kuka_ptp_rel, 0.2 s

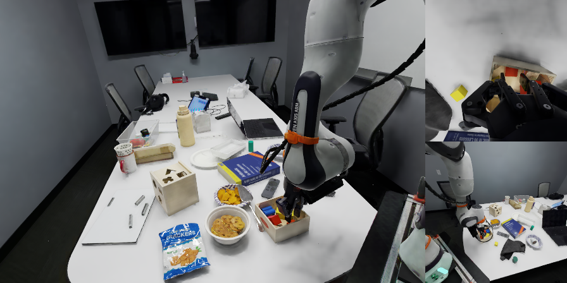R joints -5 25 6 -162 17 188 -1, 336 -13 58, 1 1 -100, 27 96 1, 38. Camera 91 546 618, 66 -62 -42, -71 -70 -9

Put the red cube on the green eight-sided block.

PTP_REL {A1 -0.15, A2 1.45, A3 0.26, A4 0.47, A5 -0.04, A6 0.85, A7 0.10}
GRIP(38.2)
